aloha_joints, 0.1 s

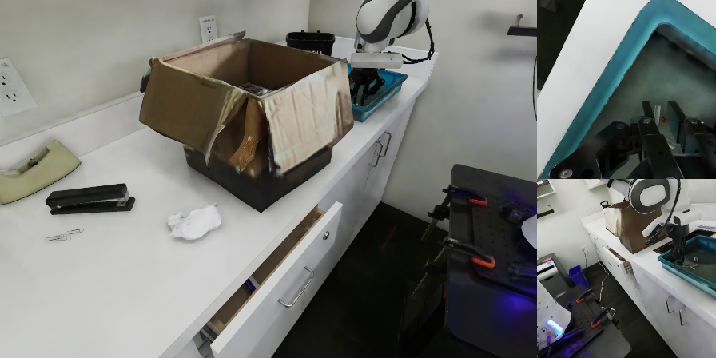R joints -7 22 -21 -116 10 137 34, 527 -284 37, -1 0 -100, 94 34 -1, 20. Camera 398 623 439, 35 -68 -64, -89 -45 -1
[-0.129, 0.389, -0.375, -2.030, 0.182, 2.397, 0.591, 0.23]

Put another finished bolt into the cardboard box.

[-0.129, 0.403, -0.376, -2.014, 0.201, 2.393, 0.631, 0.23]
